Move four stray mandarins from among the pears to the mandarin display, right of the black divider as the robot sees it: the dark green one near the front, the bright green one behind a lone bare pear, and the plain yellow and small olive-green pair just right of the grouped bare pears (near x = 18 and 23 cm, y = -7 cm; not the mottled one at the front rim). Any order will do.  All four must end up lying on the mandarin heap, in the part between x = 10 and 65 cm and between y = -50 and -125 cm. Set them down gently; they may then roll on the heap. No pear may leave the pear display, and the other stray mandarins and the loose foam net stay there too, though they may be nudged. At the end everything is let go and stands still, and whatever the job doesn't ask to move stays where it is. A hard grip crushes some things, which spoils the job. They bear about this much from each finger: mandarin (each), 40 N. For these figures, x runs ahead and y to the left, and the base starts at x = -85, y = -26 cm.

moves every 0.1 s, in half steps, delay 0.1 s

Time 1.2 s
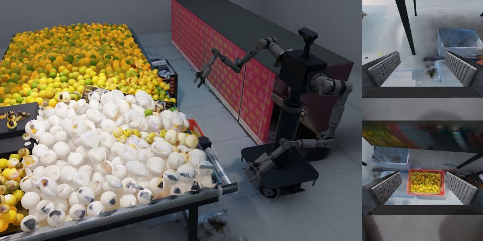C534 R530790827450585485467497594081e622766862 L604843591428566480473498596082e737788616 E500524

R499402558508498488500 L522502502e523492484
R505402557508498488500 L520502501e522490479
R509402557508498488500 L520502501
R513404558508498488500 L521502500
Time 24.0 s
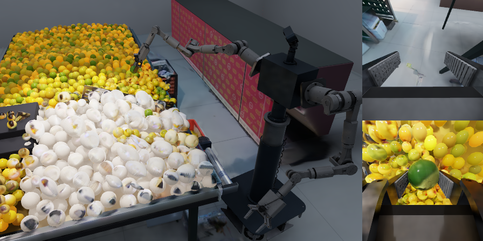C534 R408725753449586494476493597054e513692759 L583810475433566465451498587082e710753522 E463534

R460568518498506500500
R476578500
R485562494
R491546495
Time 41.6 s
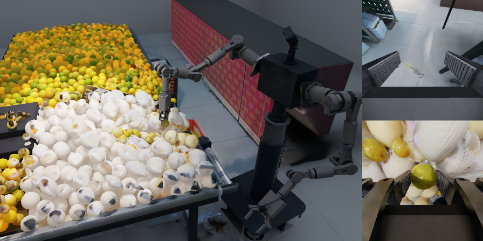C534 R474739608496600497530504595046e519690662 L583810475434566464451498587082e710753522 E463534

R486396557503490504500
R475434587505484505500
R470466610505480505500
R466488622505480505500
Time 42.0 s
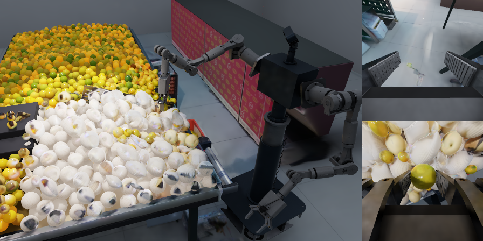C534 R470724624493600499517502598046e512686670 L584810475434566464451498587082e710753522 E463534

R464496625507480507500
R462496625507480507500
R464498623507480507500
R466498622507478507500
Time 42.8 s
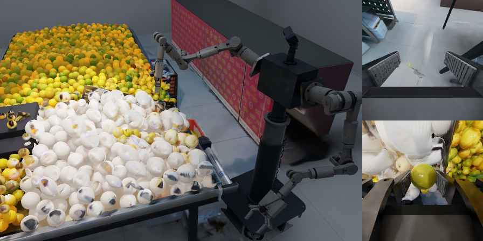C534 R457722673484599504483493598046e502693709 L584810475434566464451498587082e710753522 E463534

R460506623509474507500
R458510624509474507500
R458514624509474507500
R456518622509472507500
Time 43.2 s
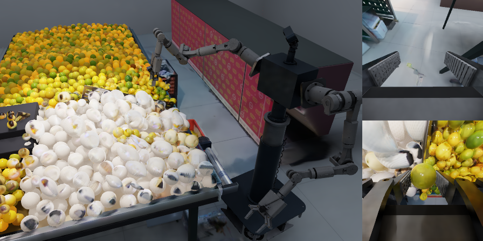C534 R446724702476597505460485590046e504693734 L583810475434566464451498587082e710753522 E463534

R455520620511470506500
R453520618511468508500
R455528618511468508500
R457542606509474507500
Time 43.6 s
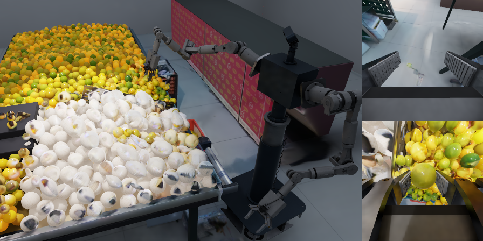C534 R435728726468594505439475575046e510694752 L583810475434566464451498587082e710753522 E463534

R459556591507478505500
R469574561505486503500
R479588534504494499500
R486592514
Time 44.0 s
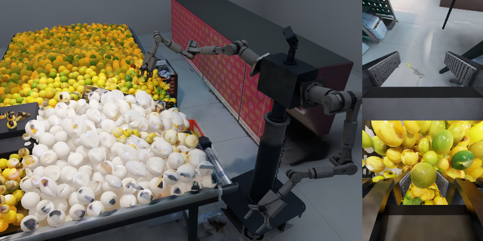C534 R428743740464593504431470566046e517699760 L583810475433566465451498587082e710753522 E463534

R488588504
R492570501
R494550499
R494534499
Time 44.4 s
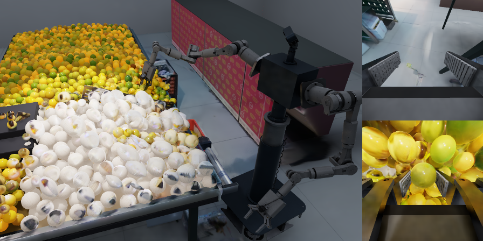C534 R425759741465593505431471567046e519706759 L583810475433566465451498587082e710753522 E463534

R498526498
R500514500
hold
hold
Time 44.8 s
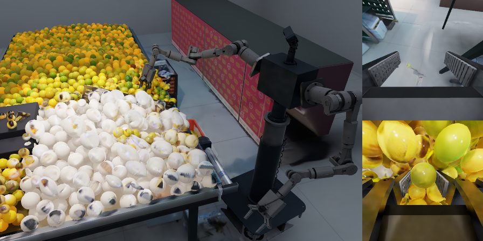C534 R425762741465593505431471567046e520708759 L583810475433566465451498587082e710753522 E463534

hold
R500498500500500500514
R500498500500498500514
R500498500500498500511
hold
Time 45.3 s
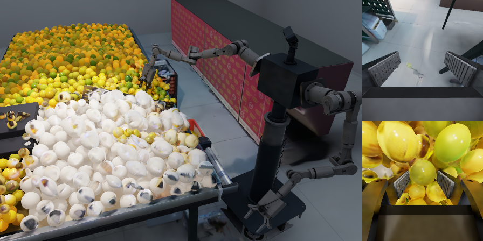C534 R425762741465593505431471566057e520708759 L583810475433566465451498587082e710753522 E463534

hold
hold
hold
R508474499
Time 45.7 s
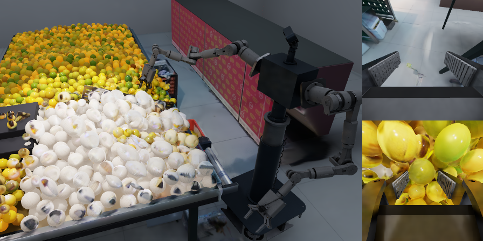C534 R425762741465593505431471566057e520707759 L583810475433566465451498587082e710753522 E463534

R518452497
R526428488
R535412478500498500500
R541420451501492496500
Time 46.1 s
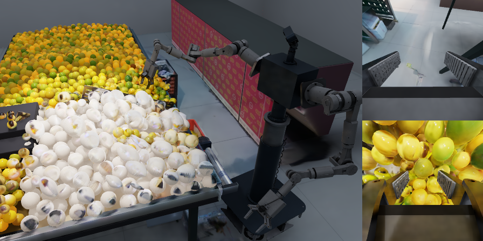C534 R431747738465594504430471566057e518703760 L583810475433566465451498587082e710753522 E463534

R543432427501490494500
R543442410501488494500
R544450404501486494500
R541452400501486494500
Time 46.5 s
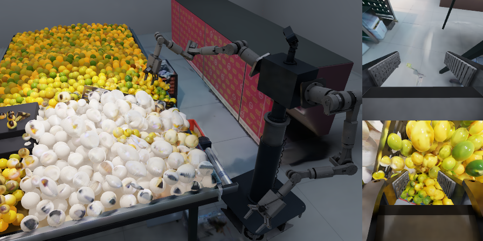C534 R440737723470595503425474560057e514697757 L583810475433566465451498587082e710753522 E463534

R543454398501486492500
R543460396499486492500
R542466392499486494500
R542474390499486494500
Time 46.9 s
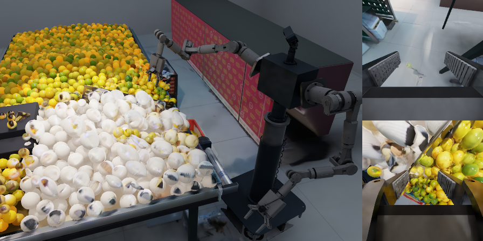C534 R451728699476597500417480552057e506692742 L583810475433566465451498587082e710753522 E463534

R544480390501486494500
R543484388501488494500
R543490386499488494500
R543496386499488494500
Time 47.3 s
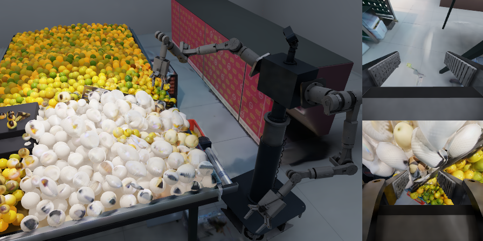C534 R460725678481598499412483545057e503690727 L583810475434566465451498587082e710753522 E463534

R543500388499488494500
R543504386499488494500
R543508386501490494500
R543508386501488494500
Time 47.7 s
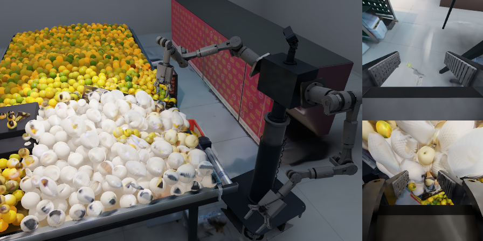C534 R470726652486599499408488537057e503690705 L583810475434566465451498587082e710753522 E463534

R543510388499488494500
R543510388499490494500
R545512388501490492500
R542530394501490494500
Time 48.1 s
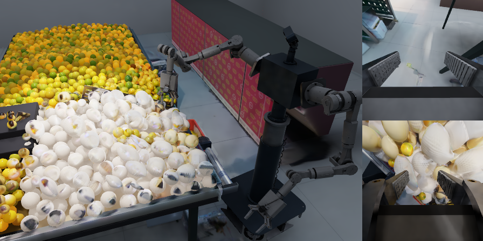C534 R479729628491600498405492530057e507690686 L583810475434566465451498587082e710753522 E463534

R538548403501490494500
R526568433501494496500
R516584459500496498500
R507570483
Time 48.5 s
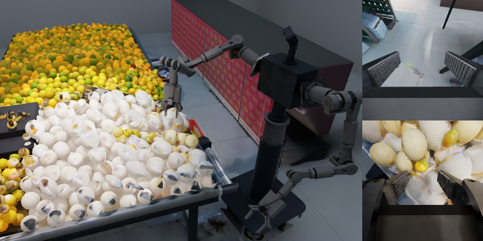C534 R484742612493600497403494525057e512692675 L584810475434566464451498587082e710753522 E463534

R504552497
R500526500
R500506500
hold
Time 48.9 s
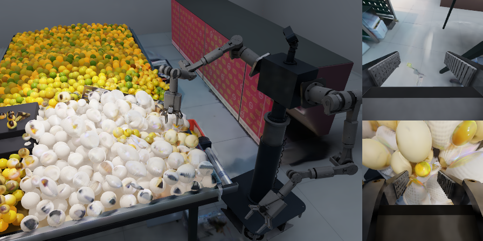C534 R484750612494600498403495525057e513697675 L584810475434566464451498587082e710753522 E463534

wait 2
R501520504
R501542506502500498500
R501554506
R500554502
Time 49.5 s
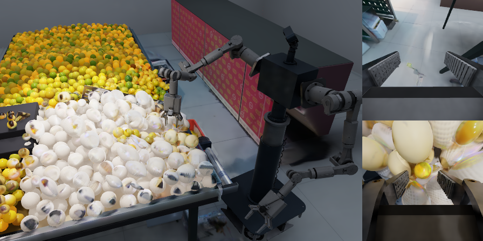C534 R483756612495600498403495525057e514700676 L584810475434566464451498587082e710753522 E463534

R500544502
R500534500
R500530500
R500526502
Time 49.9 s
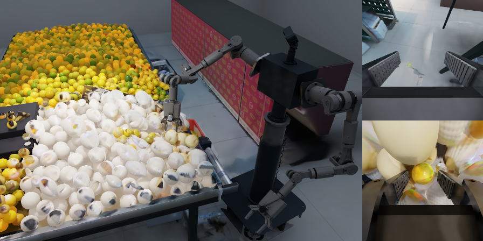C534 R483764612495600498403495525057e515704676 L584810475434566464451498587082e710753522 E463534

R498524502
R500522500
R500512500
R500504500
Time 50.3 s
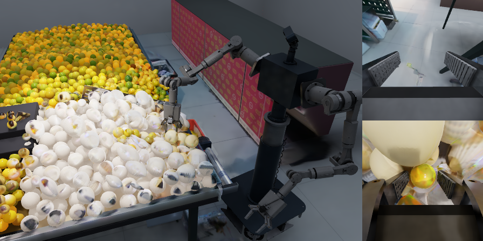C534 R483767612495600497403496524058e516705677 L583810475434566464451498587082e710753522 E463534

R500504502500502500495
R500504502500502500495
R500504502500502500495
R501502504502500500495
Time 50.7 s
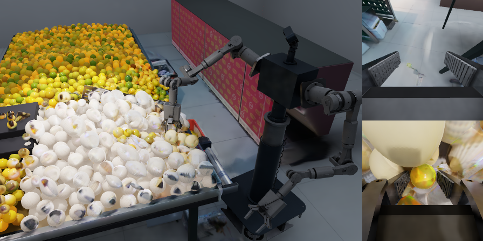C534 R483768612495600497403496525054e516706677 L583810475434566465451498587082e710753522 E463534

R501502504502500500495
R500504502500500500495
R500502500500500500495
R500502502500500500495
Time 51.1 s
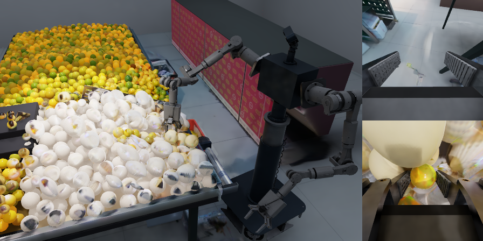C534 R483768612495600497403496525049e516706677 L583810475434566465451498587082e710753522 E463534

R500502502500500500495
R498502502502500500495
R500502502502500500495
R500502502500500500495
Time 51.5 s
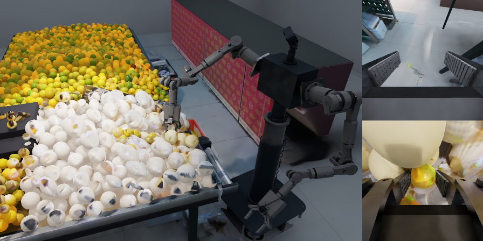C534 R483768612495600498403495525046e516706677 L583810475434566465451498587082e710753522 E463534

R500502502500500500508
hold
hold
R496484501
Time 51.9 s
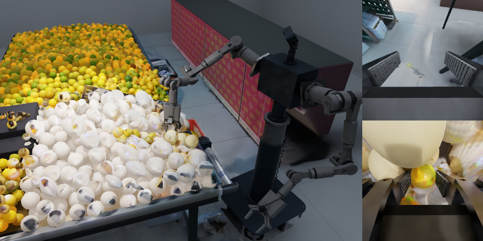C534 R483768612495600497403495525046e516705677 L583810475434566465451498587082e710753522 E463534

R494468499
R493462497
R490458498
R489440496
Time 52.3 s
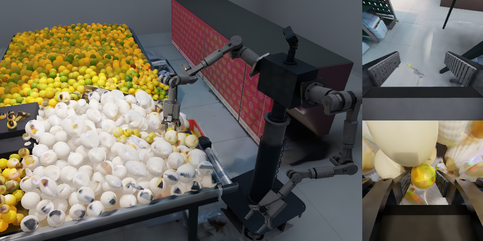C534 R482762612495600499403496525046e515701675 L584810475434566464451498587082e710753522 E463534

R489424496
R493402495
R498386498
R489388520498502502500
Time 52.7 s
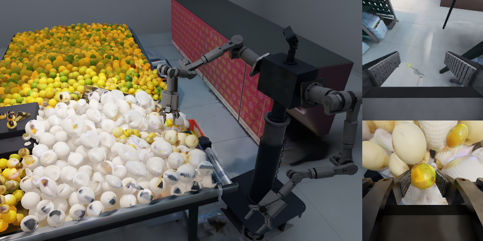C534 R481745612495600499403496525046e512692673 L584810475434566464451498587082e710753522 E463534

R482392541499504504500
R473428575501504506500
R465462602501506506500
R461484615501508506500
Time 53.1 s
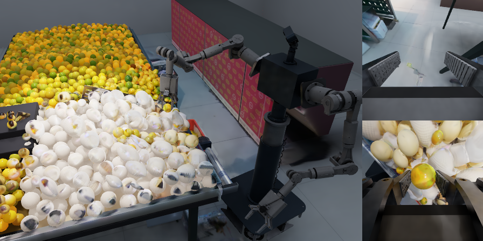C534 R476725626492600499404492527046e507684682 L584810475434566464451498587082e710753522 E463534

R457494620501508508500
R459496617501508508500
R461496617501508506500
R461496617503506506500
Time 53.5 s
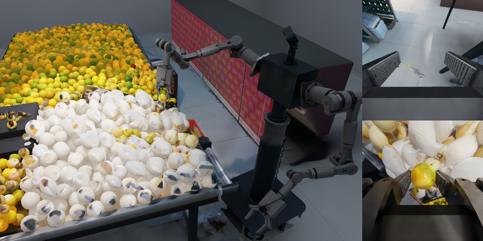C534 R467723651487599500406488532046e502687702 L584810475434566464451498587082e710753522 E463534

R461498619503506506500
R461500619501508506500
R459500617501508508500
R459502617503508508500
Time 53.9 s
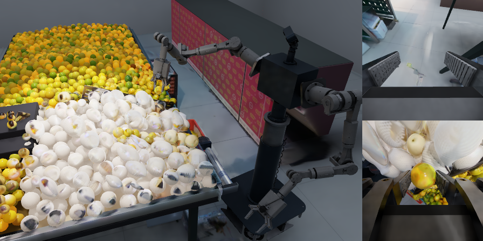C534 R459723676482598502408483536046e501688722 L584810475434566464451498587082e710753522 E463534

R457504620503510506500
R457506618501508506500
R457508618503508508500
R459512617503510506500
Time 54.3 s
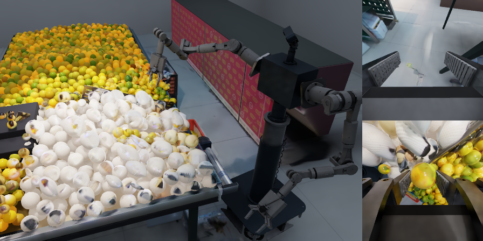C534 R450724701477597504412477541047e505688741 L583810475434566464451498587082e710753522 E463534

R457512616501510506500
R455514616503508508500
R457518616503508506500
R455516614503510506500
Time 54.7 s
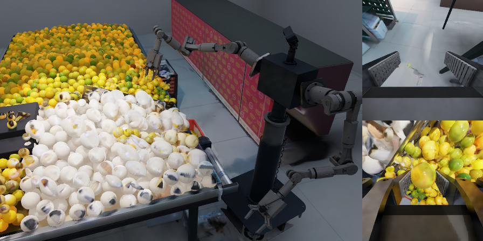C534 R439726725472596506415472545047e510688756 L583810475434566464451498587082e710753522 E463534

R454516614503510506500
R458524610501508506500
R457530606501508506500
R464550582503506504500
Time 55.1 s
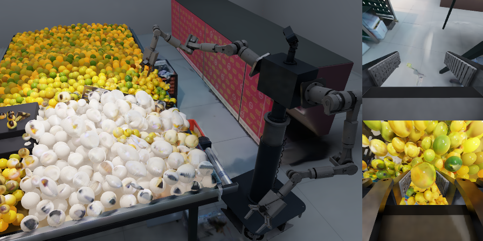C534 R429731748467594508420467550047e515689763 L583810475434566464451498587082e710753522 E463534

R469568559502504502500
R481580533
R490584512
R492566503
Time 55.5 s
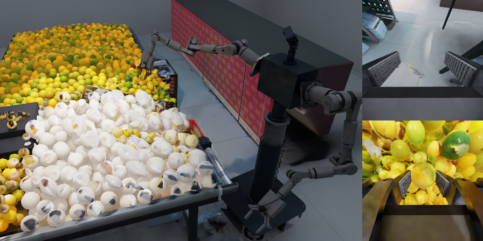C534 R423746757466593510421466551047e517694765 L583810475433566465451498587082e710753522 E463534

R496550501
R496532501
R498524500
R498512500
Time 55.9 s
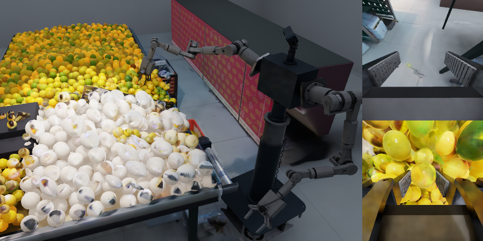C534 R423754757466594510421466551047e518698763 L583810475433566465451498587082e710753522 E463534

hold
hold
hold
R500500500498500500514
R500498500500500500514
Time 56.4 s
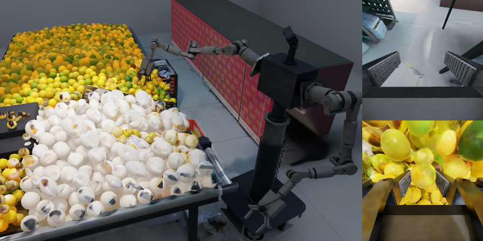C534 R422755757466594510421466551048e518699763 L583810475433566465451498587082e710753522 E463534

R500498500500502500511
hold
R508480499
R514460496
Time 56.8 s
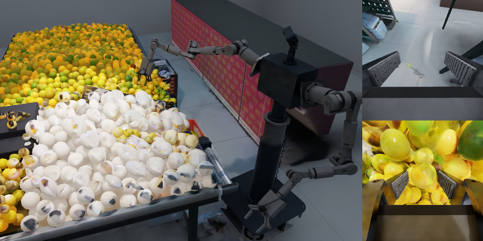C534 R423754757466594510421466552058e518698764 L583810475433566464451498587082e710753522 E463534

R520438497
R528424496
R533414501500500502510
R539410504500500502510
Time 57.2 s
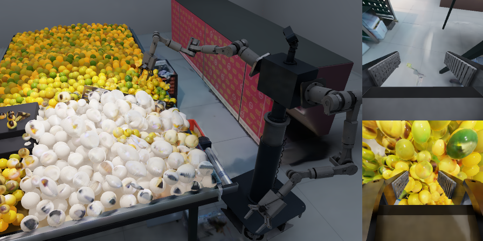C534 R429738755466594509421466551060e519693767 L583810475433566464451498587082e710753522 E463534

R536422511502500500516
R534432511502500500511
R526448510500500502512
R517462507500500502507
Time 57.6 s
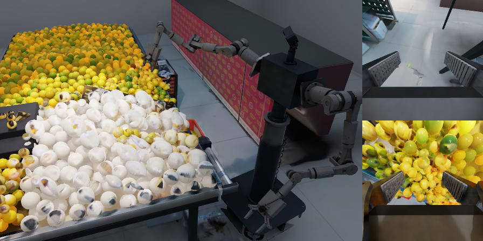C534 R436723757465593510421465551075e519688770 L583810475433566464451498587082e710753522 E463534

R509482505500502500505
hold
hold
hold
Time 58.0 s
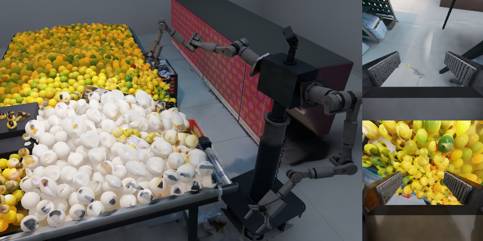C534 R438721758466593510421466551077e519687771 L583810475433566464451498587082e710753522 E463534

hold
hold
hold
hold
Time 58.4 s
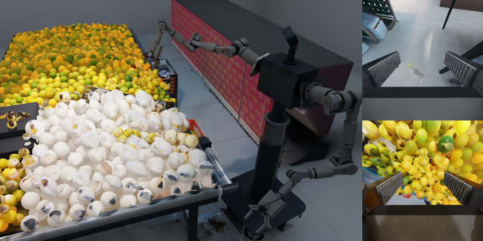C534 R438721758466593510421466551077e519687771 L583810475433566464451498587082e710753522 E463534

hold
hold
hold
hold
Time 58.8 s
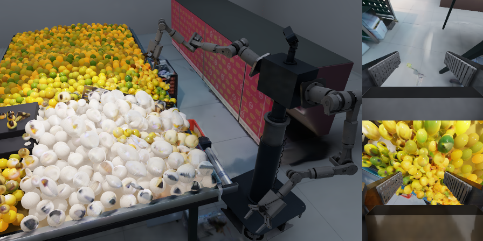C534 R438721758466593510421466551077e519687771 L583810475433566464451498587082e710753522 E463534

hold
hold
hold
hold
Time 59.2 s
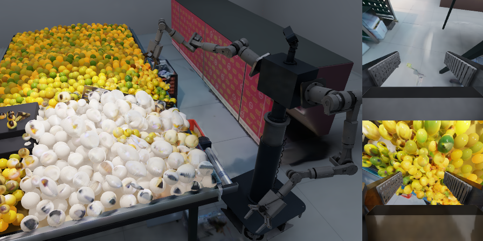C534 R438721758466593510421466551077e519687771 L583810475433566464451498587082e710753522 E463534

done
